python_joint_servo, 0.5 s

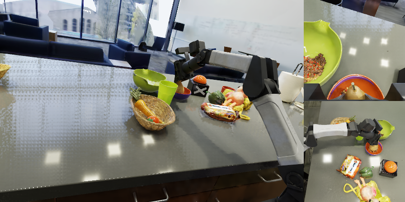R joints 6 141 135 -30 1 -12, 642 57 91, 80 7 -59, 21 -96 17, 34. Camera -133 549 344, 83 -39 -40, -33 -92 21
arm.servo_j([0.109, 2.453, 2.349, -0.529, 0.023, -0.202])
arm.gripper.move(0.034)

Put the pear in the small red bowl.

arm.servo_j([0.103, 2.457, 2.346, -0.508, 0.028, -0.203])
arm.gripper.move(0.060)
